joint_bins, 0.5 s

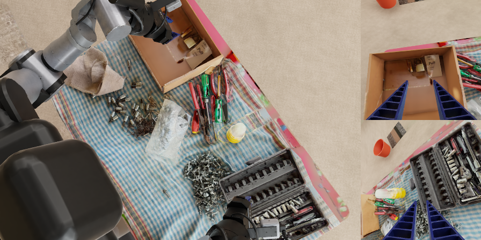R joints -3 -7 -10 -137 -24 91 -56, 380 -217 179, 66 17 -74, -34 -81 -49, 20. L joints -18 29 14 -110 33 84 90, 472 325 180, 62 -10 -78, -11 -99 4, 48. Camera 221 -117 1274, 11 17 -98, 85 -53 0

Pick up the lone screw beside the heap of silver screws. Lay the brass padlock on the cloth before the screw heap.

144 122 125 135 111 125 188 47 100 125 112 168 109 136 114 117
